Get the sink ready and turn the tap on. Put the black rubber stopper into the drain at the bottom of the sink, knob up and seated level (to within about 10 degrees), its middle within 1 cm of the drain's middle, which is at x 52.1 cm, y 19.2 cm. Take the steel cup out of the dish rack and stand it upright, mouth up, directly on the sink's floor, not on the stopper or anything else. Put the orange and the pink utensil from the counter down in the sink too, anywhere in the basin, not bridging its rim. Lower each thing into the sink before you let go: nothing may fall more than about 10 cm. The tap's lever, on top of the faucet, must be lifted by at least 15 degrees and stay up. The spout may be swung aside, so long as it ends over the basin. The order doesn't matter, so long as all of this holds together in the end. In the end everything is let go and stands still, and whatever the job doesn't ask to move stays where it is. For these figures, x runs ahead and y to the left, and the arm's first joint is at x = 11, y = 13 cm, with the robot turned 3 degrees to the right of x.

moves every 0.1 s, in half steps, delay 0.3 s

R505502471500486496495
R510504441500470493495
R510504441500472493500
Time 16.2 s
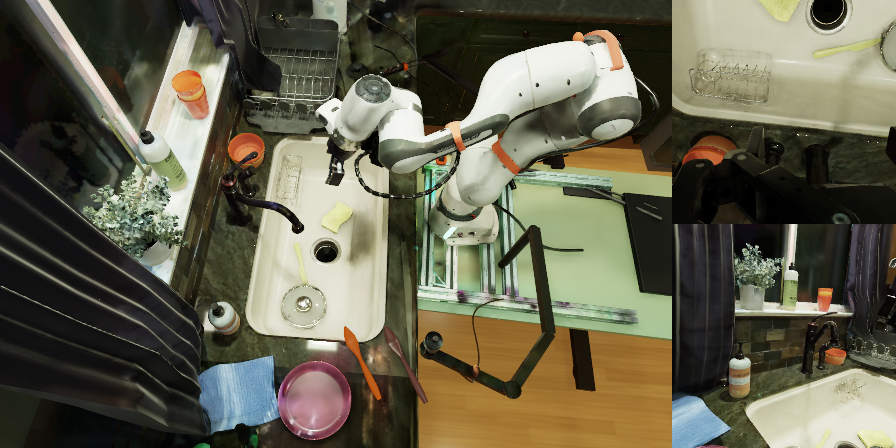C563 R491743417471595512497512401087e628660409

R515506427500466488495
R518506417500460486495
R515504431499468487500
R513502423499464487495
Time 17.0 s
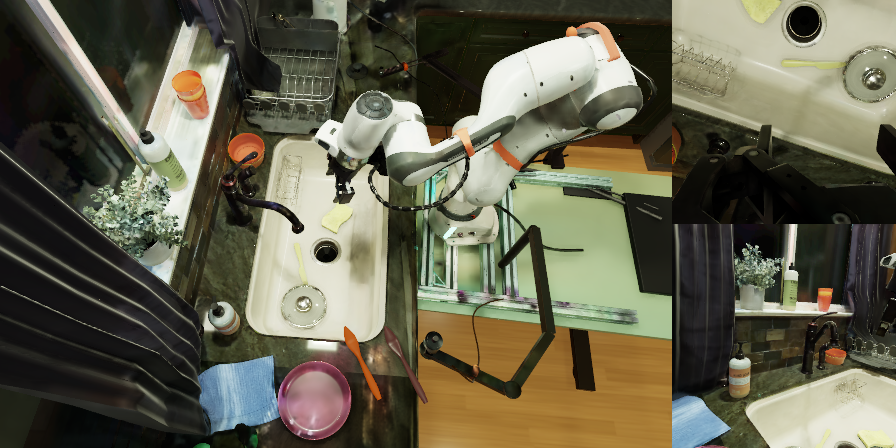C563 R495745399475597505529513405073e626659415

R510498430499468487500
R510498423500464486495
R512500414499460484495
R510498430500468486500
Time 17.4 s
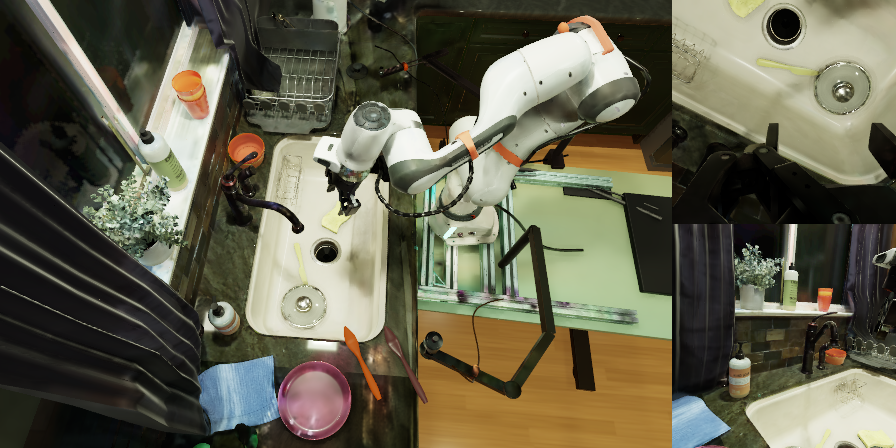C563 R496746389479598502545511412067e623657418

R509500421500464486495
R512502414499460484495
R510500430499468487500
R510504423500464486500
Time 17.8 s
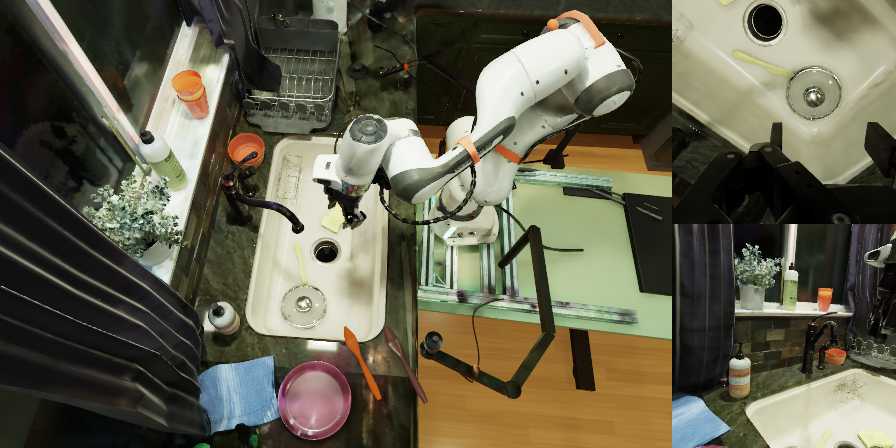C563 R498747379484599500561510421060e618655419

R510506415500458486500
R510504430500466488500
R512508421500464488493
R513512416500460488493
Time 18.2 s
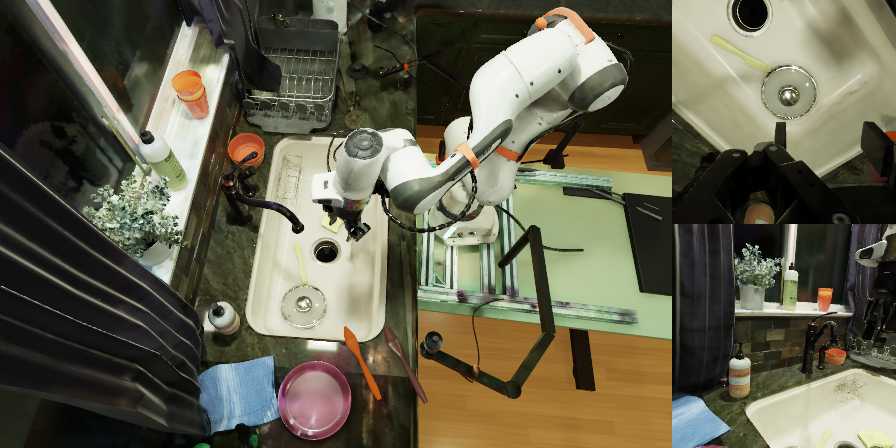C563 R499748370488599498573508432058e613654419

R510508430499466491494
R509512421499464491500
R507516415497460492500
R506512427497466492500
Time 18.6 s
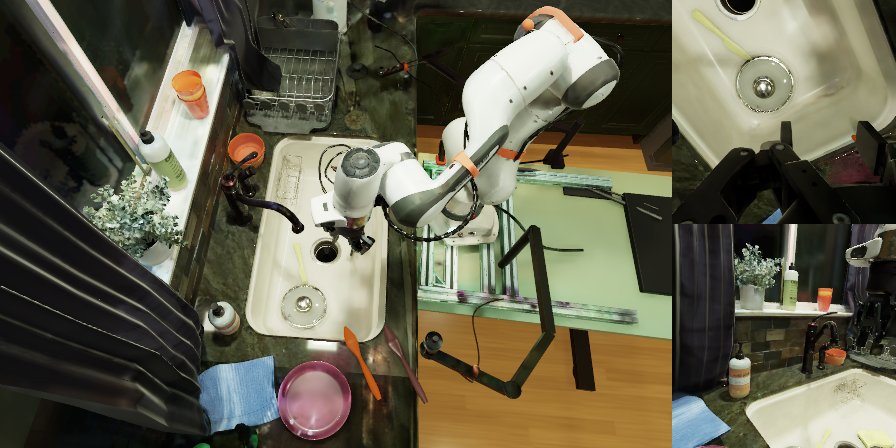C563 R502751359492600497585505448050e607652418

R503518420497464495496
R503522412495460496500
R500518426496466498500
R502522418496464498500
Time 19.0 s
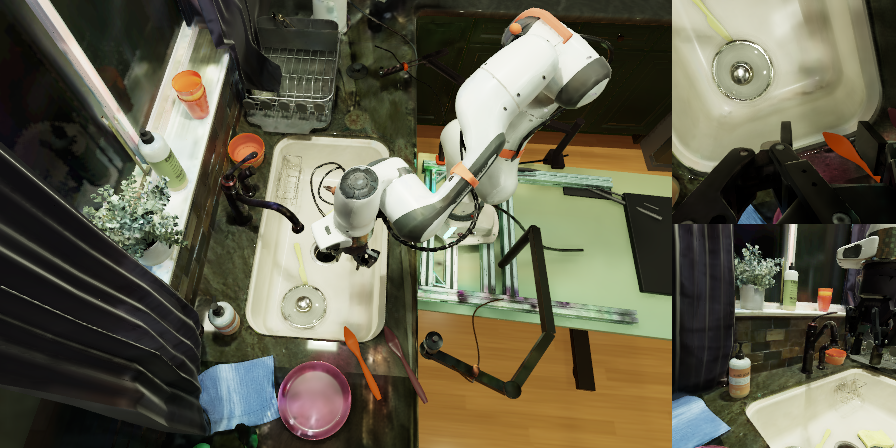C563 R504753350495600496593503464048e601650416

R503526412496458498500
R502520425496466498500
R502524418495464496500
R502526411495460496500
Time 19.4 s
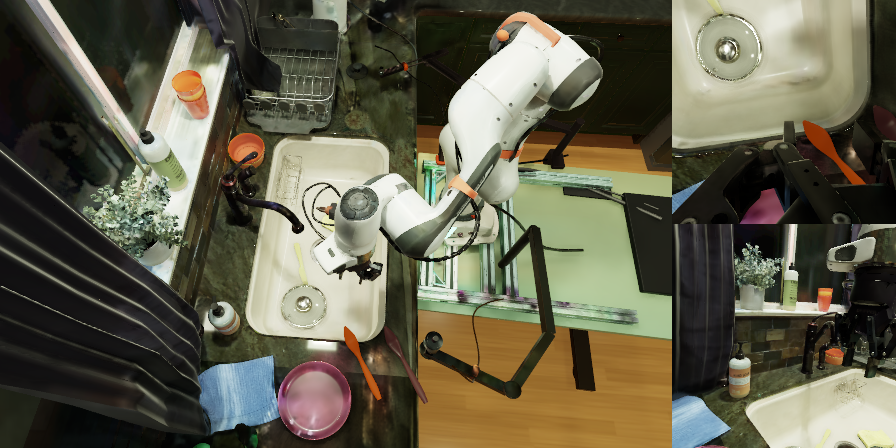C563 R506757340497600495598502482046e595650413

R499520425494466499500
R501524416494464499494
R502528411496460498494
R502522425496466498495
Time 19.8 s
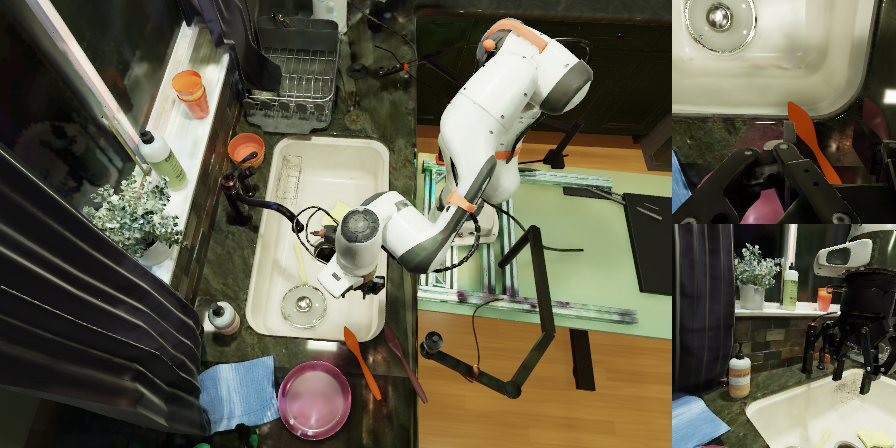C563 R507761330499600494600501500046e588650409

R500524422496466498500
R498522426496466498500
R498520426497466499500
R496514441497476499500
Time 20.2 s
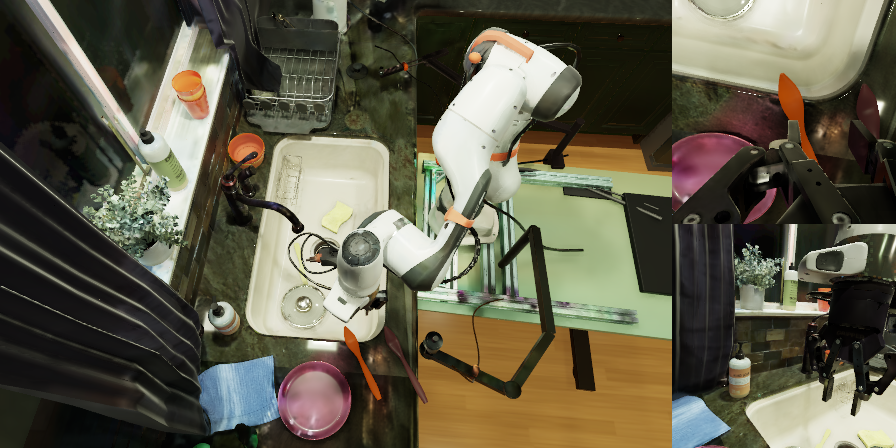C563 R509765322501600493599500515040e583650405

R494512449498478501500
R493510455497480502500
R492508458497480502500
R491508460499482503500
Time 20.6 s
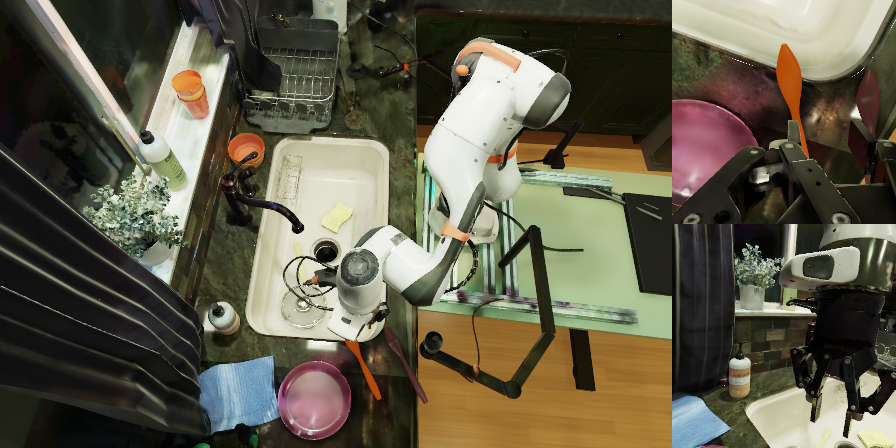C563 R510768314503600493596499529040e577651401

R492506465499484503500
R492506465499486503500
R493506467499486503500
R493504467498486504500
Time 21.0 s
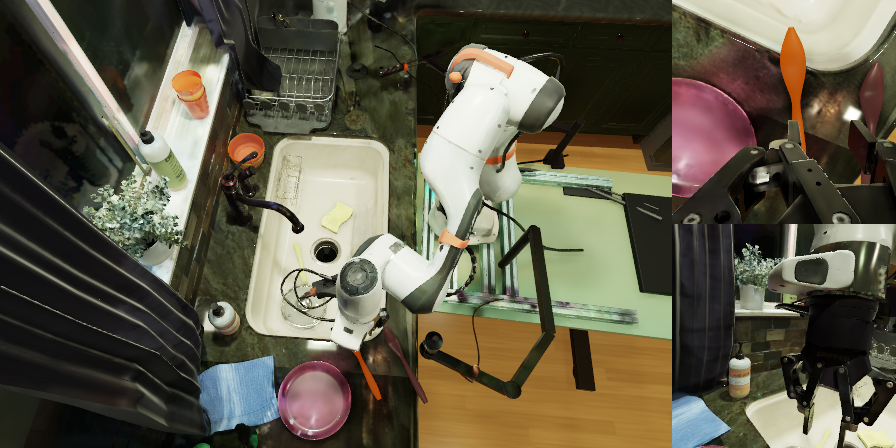C563 R511770310504600492593499536040e575652399

R491502470497488502500
R490500478498492501500
R491498482499494503500
R490498485
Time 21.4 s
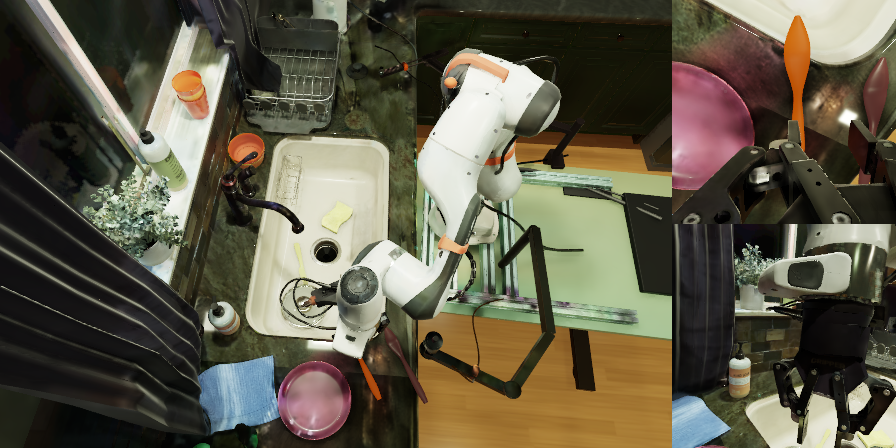C563 R511771307504600492592499540040e573653397

R491496487
R491496487
R492498488
R495500492
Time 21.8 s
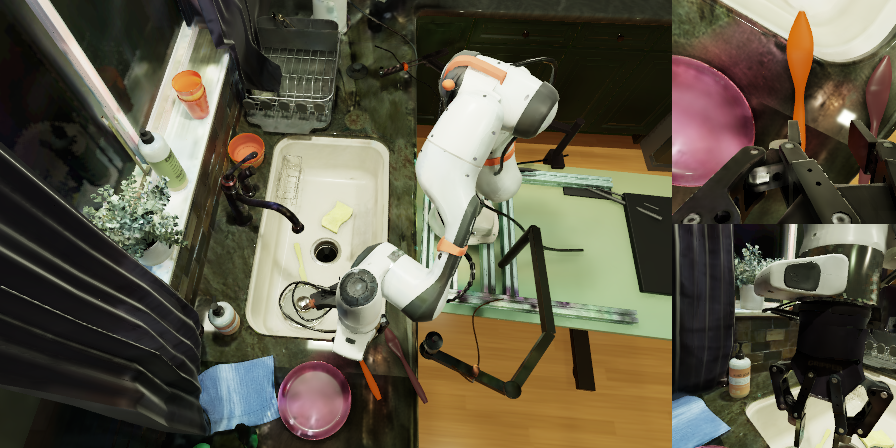C563 R511771307504600492591499541040e572653397

R497500495
hold
hold
hold
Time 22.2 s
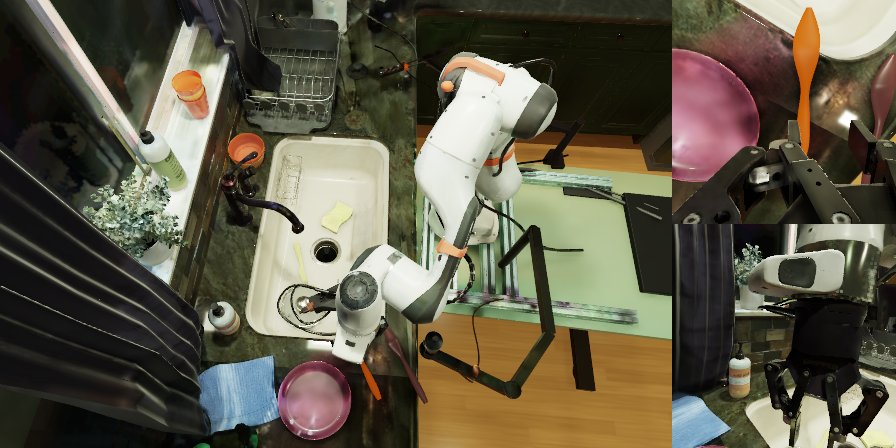C563 R510771305503600492591500542040e572653396

hold
R503530498497500499500
R507560493
R508566495496500498500
R511582495498500497495
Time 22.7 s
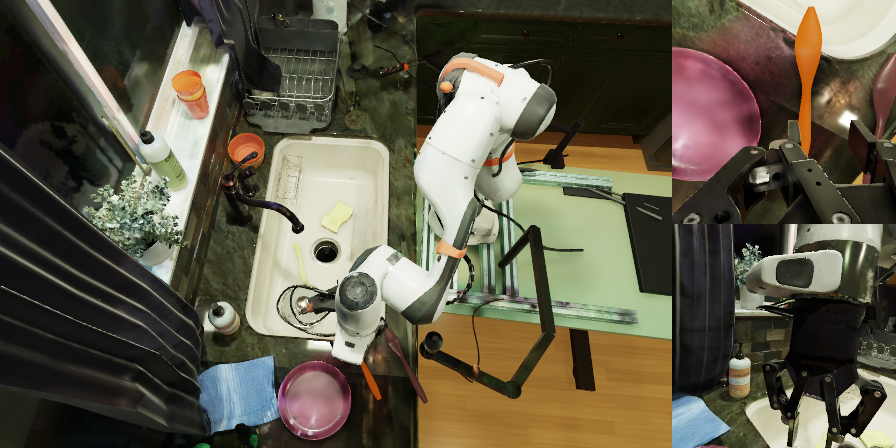C563 R509772304503600491590501543040e570654395

R511586495496500498495
R510572496
R511574498496500498500
R511570498
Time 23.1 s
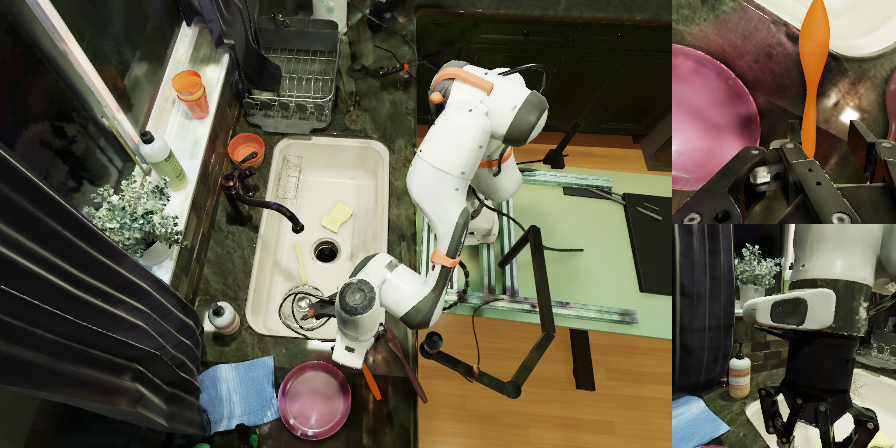C563 R510783303504599490590501543035e566656392

R511568498
R509548499
R507542500
R506534501
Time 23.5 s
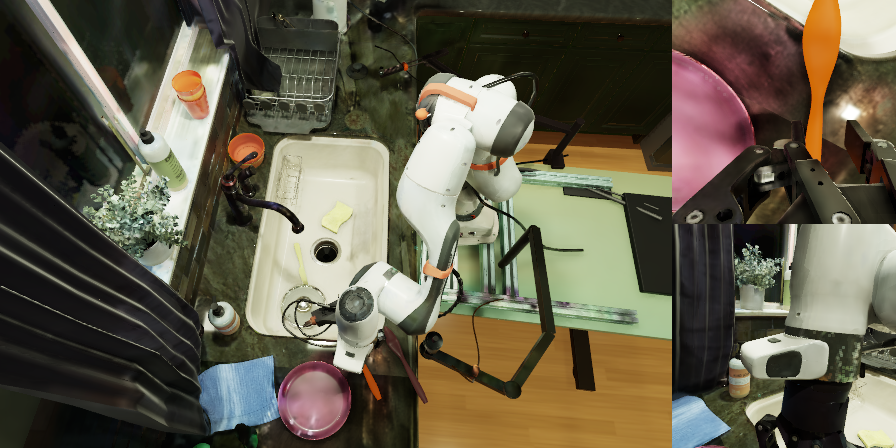C563 R511794301505599488590500543035e560659388

R504532502
R504528502
R502526503
R502524503
